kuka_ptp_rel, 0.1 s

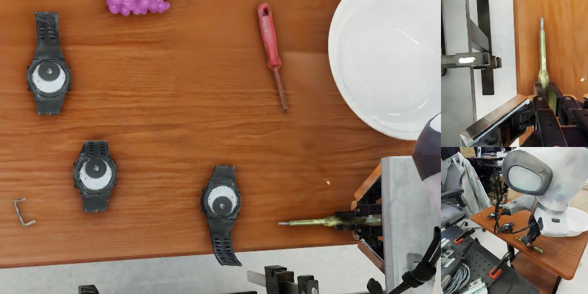R joints 26 33 -49 -132 58 131 22, 438 -157 20, 0 30 -95, 100 0 0, 12. Camera 445 198 719, 11 -27 -96, -3 -96 27

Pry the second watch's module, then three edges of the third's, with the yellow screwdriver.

PTP_REL {A1 0.41, A2 -0.44, A3 -0.44, A4 -0.20, A5 -0.49, A6 -0.01, A7 0.16}
GRIP(36.2)
